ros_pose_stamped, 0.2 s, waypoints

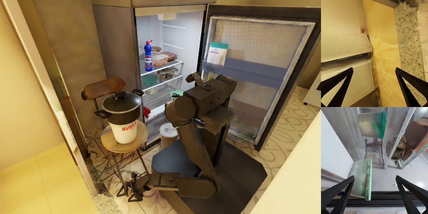R 439 -198 456, 87 -49 1, 0 3 100, 99. L 40 558 298, 32 80 -50, -19 -47 -86, 99. Camera -443 701 1224, 63 -53 -56, -64 -77 0
right_pose: {position: {x: 0.4388, y: -0.1984, z: 0.4564}, orientation: {x: 0.602, y: 0.361, z: 0.354, w: 0.618}}
right_gripper: {position: 0.0994}
left_pose: {position: {x: 0.0398, y: 0.5584, z: 0.2982}, orientation: {x: -0.851, y: 0.165, z: -0.096, w: 0.489}}
left_gripper: {position: 0.0990}

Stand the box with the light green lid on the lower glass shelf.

right_pose: {position: {x: 0.4111, y: -0.1982, z: 0.4500}, orientation: {x: 0.613, y: 0.349, z: 0.347, w: 0.618}}
right_gripper: {position: 0.1000}
left_gripper: {position: 0.0997}
